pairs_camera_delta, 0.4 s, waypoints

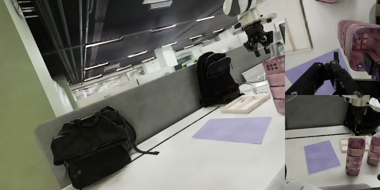R 637 -220 745, 38 93 2, 20 -6 -98, 42. Camera 399, -36 -93 -7

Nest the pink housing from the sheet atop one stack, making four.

position x=-6 y=-15 z=-9 rotation rx=+0.2 ry=-0.1 rz=+0.0 grip=+42
